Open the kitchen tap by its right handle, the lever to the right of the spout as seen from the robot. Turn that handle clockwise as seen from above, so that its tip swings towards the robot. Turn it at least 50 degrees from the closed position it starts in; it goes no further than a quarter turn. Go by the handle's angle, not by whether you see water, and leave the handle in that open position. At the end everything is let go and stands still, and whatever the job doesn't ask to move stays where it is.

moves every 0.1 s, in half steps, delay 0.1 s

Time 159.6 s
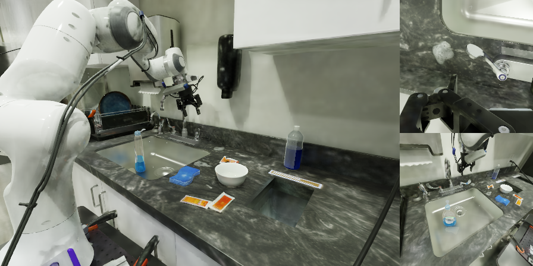C515 R489550512526596499421522558089e433466401

hold
hold
hold
hold
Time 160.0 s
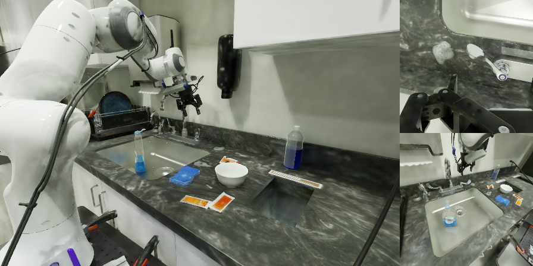C515 R489550512526596499421522558089e433466401

hold
hold
hold
hold
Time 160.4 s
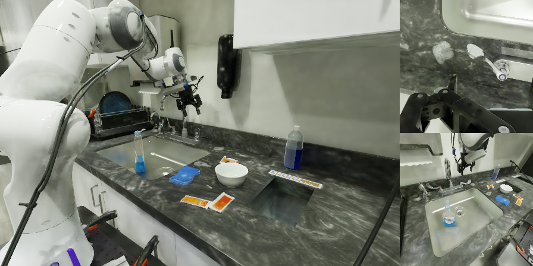C515 R489550512526596499421522558089e433466401

done
